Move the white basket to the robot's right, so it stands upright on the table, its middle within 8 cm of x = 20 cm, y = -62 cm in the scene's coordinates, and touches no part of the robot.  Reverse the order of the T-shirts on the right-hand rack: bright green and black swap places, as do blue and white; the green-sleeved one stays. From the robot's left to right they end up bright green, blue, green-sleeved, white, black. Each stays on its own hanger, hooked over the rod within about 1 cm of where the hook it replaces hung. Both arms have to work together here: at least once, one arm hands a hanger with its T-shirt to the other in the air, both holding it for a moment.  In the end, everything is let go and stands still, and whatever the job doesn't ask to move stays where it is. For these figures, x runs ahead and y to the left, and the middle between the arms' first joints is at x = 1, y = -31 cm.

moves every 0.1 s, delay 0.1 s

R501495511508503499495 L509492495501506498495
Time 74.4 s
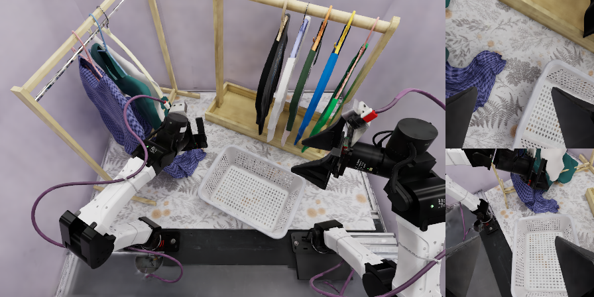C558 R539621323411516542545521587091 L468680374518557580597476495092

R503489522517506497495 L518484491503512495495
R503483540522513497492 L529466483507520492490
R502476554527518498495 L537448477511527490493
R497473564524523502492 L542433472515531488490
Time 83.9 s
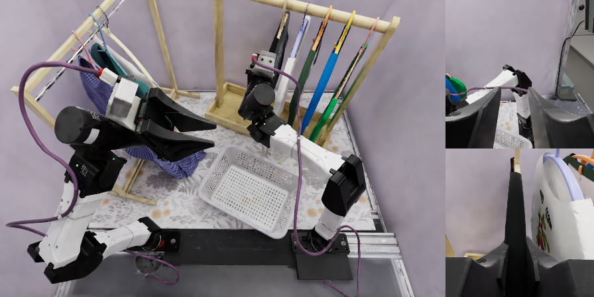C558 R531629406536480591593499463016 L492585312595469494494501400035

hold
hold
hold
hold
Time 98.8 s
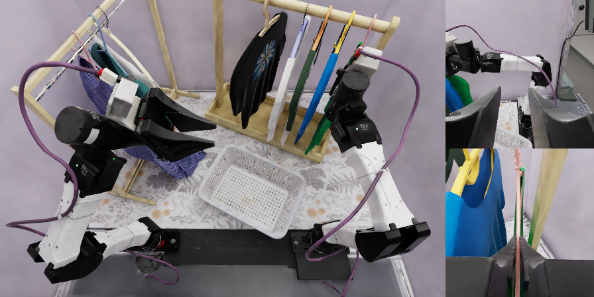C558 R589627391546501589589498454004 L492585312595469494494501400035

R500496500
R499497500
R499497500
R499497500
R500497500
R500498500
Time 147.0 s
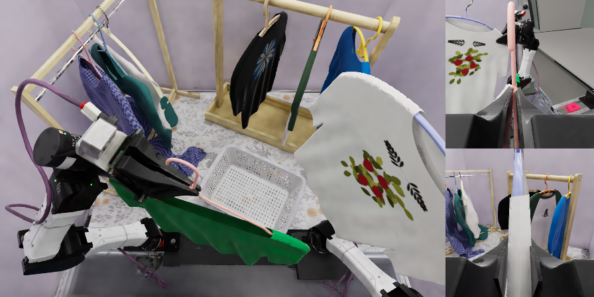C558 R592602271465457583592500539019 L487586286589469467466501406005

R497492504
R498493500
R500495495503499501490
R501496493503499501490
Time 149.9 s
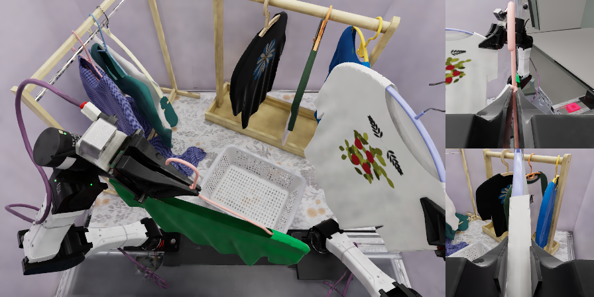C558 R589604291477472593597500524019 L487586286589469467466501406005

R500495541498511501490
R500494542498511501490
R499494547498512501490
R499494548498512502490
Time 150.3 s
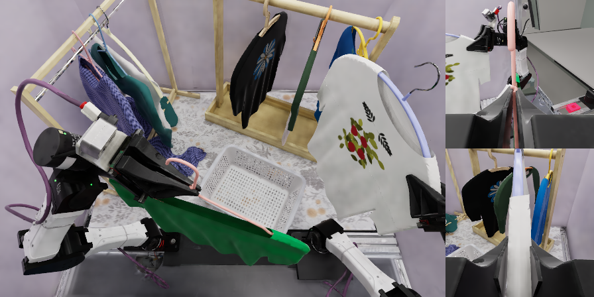C558 R588605303484478596599500517019 L487586286589469467466501406005

R498494551499512502490
R497495553499511502490
R498494539500509502490
R499493538501509502490
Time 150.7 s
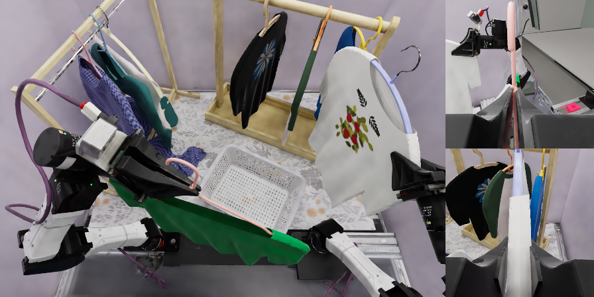C558 R586607317493482598600501508019 L487586286589469467466501406005

R500493538502510503490
R499496545502511503490
R500496536501509502490
R499498538502510501490
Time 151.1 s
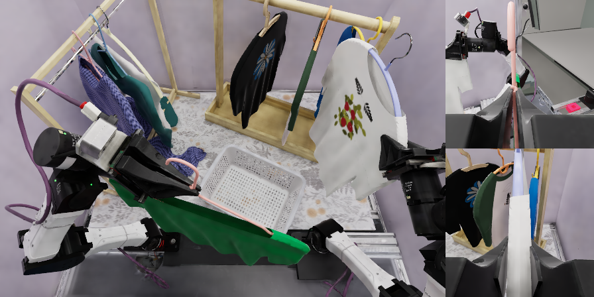C558 R586608328500483599600502500019 L487586286589469467466501406005

R499498539503510501490
R500500542505512502490
R498502546504513501490
R496503547505514501490
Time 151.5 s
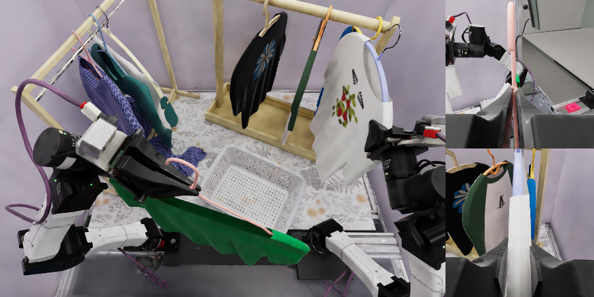C558 R584611340509484598600501491019 L487586286589469467466501406005

R496501542506514502490
R495501539506515502490
R493500536507515502490
R493498529506513502490
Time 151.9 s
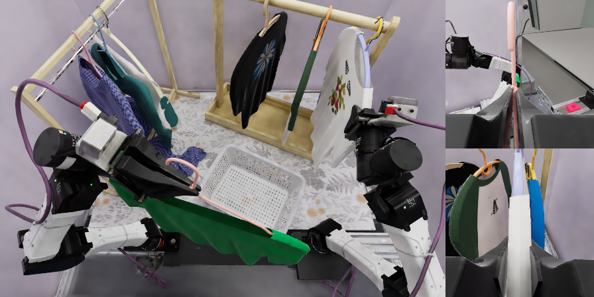C558 R581616355519483597598500481019 L487586286589469467466501406005

R488501528505512502490
R486502527505512502490
R489501519504509502490
R486504519503507501490
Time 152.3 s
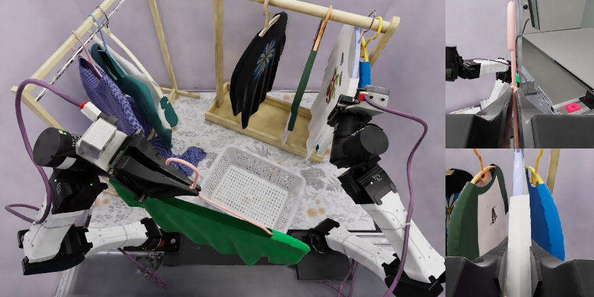C558 R575618366529480594596501471019 L487586286589469467466501406005

R484505520502505500490
R487505521502503500490
R491506525
R500509526
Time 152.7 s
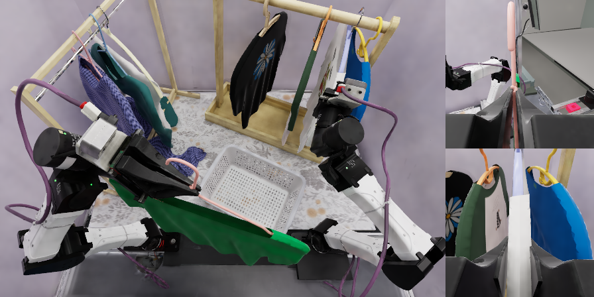C558 R570620373533478592594502466019 L487586286589469467466501406005

R506509526
R505512524
R499514521500496500490
R495515517500494500490
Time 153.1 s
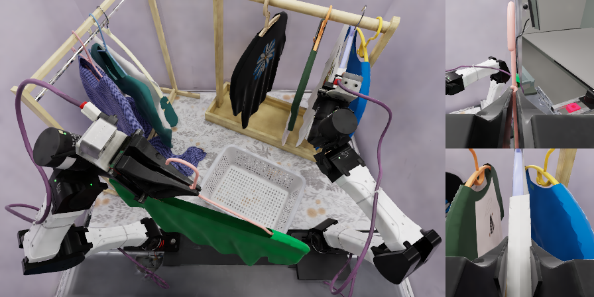C558 R574623379538478590592501461019 L487586286589469467466501406005

R494514514500494500490
R495511512500495500490
R495509510500495501490
R495508509500496501490
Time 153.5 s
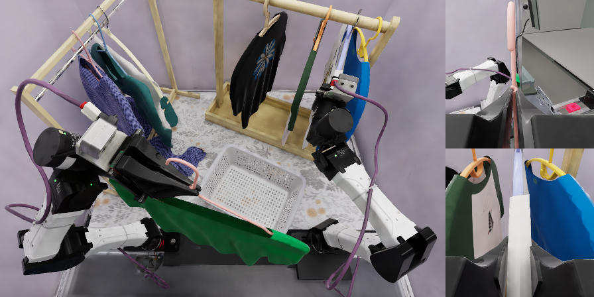C558 R575627383537479590592500462019 L487586286589469467466501406005

R495510508500496500490
R495511507499497500490
R496511506499497500490
R496508505499497500490
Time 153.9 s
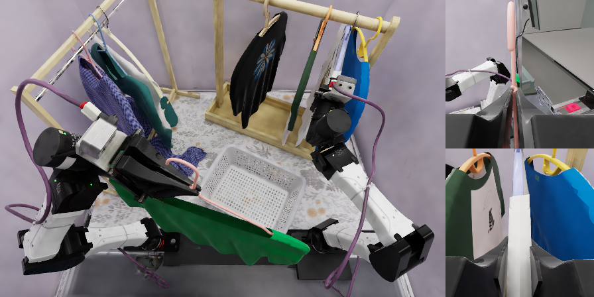C558 R575629385537478591593500463019 L487586286589469467466501406005

R496505504499497500490
R496502504500497501490
R496502503500497501490
R496502503500497501490
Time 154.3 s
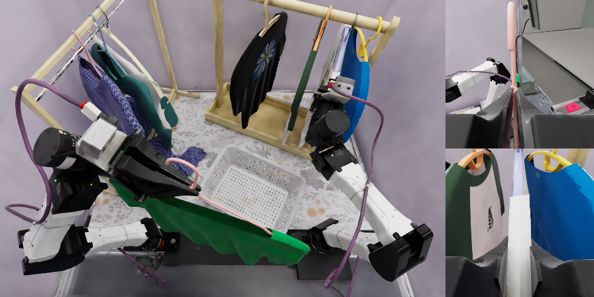C558 R575631385537479591593499462019 L487586286589469467466501406005

R496502503499497500490
R496503503499497500490
R496503503
R498503502
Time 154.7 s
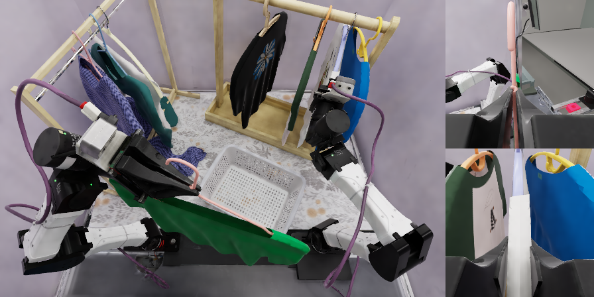C558 R574631386535478591593500464019 L487586286589469467466501406005

R499503501
R500502500
R501502499
hold
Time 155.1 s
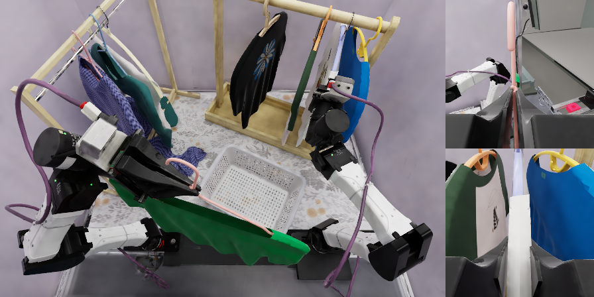C558 R574631386534479592594500466019 L487586286589469467466501406005

hold
hold
hold
hold
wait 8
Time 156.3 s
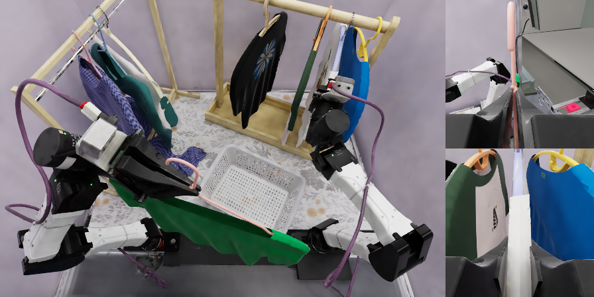C558 R574631386534479592594500466019 L487586286589469467466501406005

hold
R500502501499501500517
R500502501499500500517
R500500494498502499516
R500496487498503499500
R495483474498503499500
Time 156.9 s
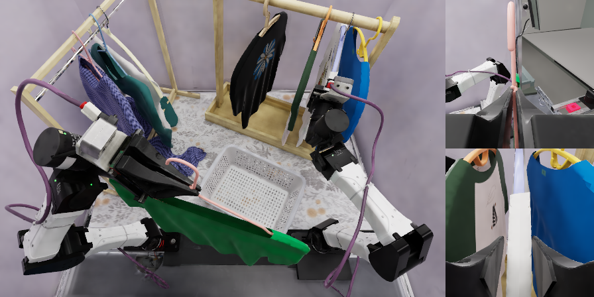C558 R574632386534481592594498465035 L487586286589469467466501406005

R491470464499503499500
R487454459501499499500
R488448459502497499500
R500459469502492498500
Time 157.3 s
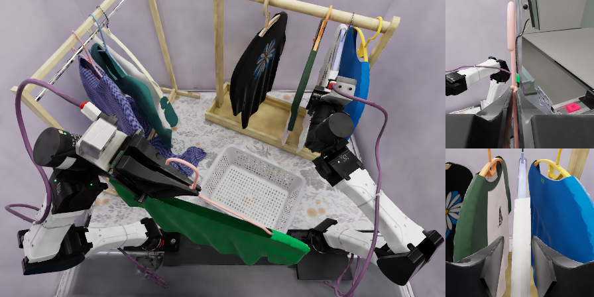C558 R569625378533480592594499467035 L487586286589469467466501406005

R509473478501488497500
R522491486500487496505
R524499491500485496505
R520504493498484498506
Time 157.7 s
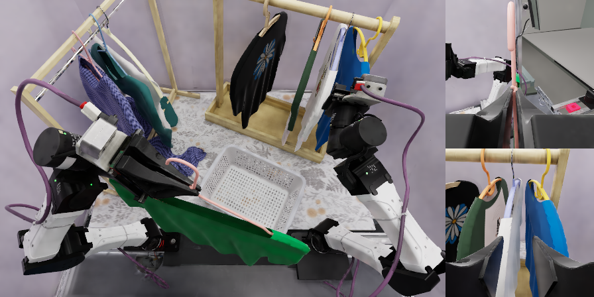C558 R576611367527476593596501472038 L487586286589469467466501406005

R514507495497483499500
R508509496495484500500
R507507494495485501500
R504505495496488501500
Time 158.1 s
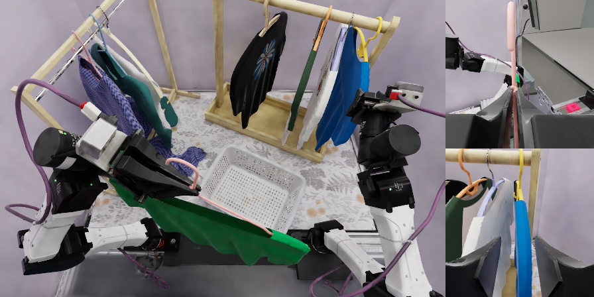C558 R588611362523476594597499476042 L487586286589469467466501406005

R503502496498491501500
R495500499499492501500
R491498501501493501500
R491496502502495501500
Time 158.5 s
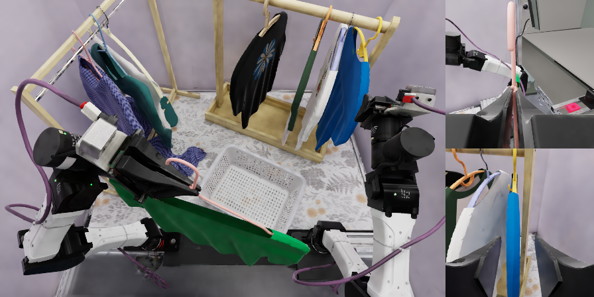C558 R592613360519480596598499480042 L487586286589469467466501406005

R494495502502496501500
R496495502502497501500
R497495502502498501500
R497495502
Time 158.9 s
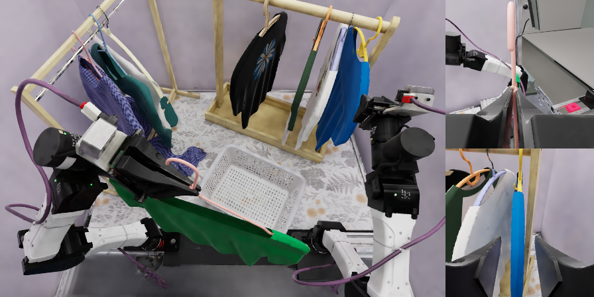C558 R590613360516480597599499483042 L487586286589469467466501406005

R499495502
R500495502
R500495501
R500495501
